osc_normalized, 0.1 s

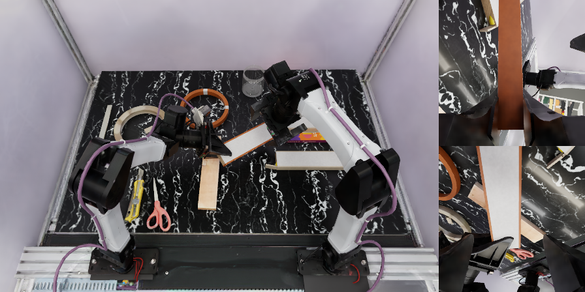R 336 -107 206, 28 9 -96, -81 -51 -28, 86. L 307 3 125, 12 -93 -34, -17 -36 92, 22. Camera -174 7 949, 52 2 -85, 1 -100 -2

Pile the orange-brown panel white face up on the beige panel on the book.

[0.000, 0.000, 0.000, 0.000, 0.000, 0.000, -1.00, -0.001, -0.002, 0.003, -0.005, 0.012, 0.006, 1.00]
